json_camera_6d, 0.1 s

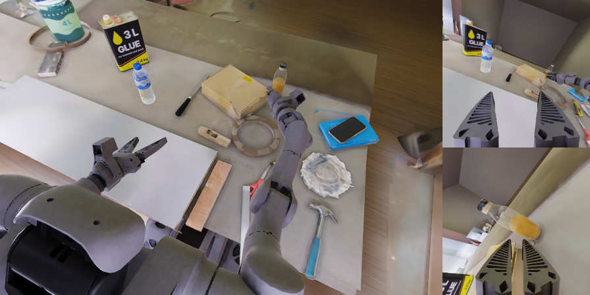R 230 -261 1092, -6 -55 84, 53 69 49, 30. L -256 -26 848, 38 -50 78, 91 3 -42, 119. Camera 836, 1 -56 -83
{"right": {"position": [0.230, -0.261, 1.092], "rotation": [0.843, -0.474, -0.253, 0.534, 0.691, 0.487], "gripper": 0.030}, "left": {"position": [-0.256, -0.026, 0.848], "rotation": [-0.190, -0.863, -0.468, 0.906, 0.029, -0.422], "gripper": 0.119}}

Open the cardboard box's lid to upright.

{"right": {"position": [0.231, -0.262, 1.090], "rotation": [0.845, -0.469, -0.257, 0.532, 0.691, 0.489], "gripper": 0.030}, "left": {"position": [-0.256, -0.026, 0.848], "rotation": [-0.190, -0.863, -0.468, 0.906, 0.029, -0.422], "gripper": 0.119}}
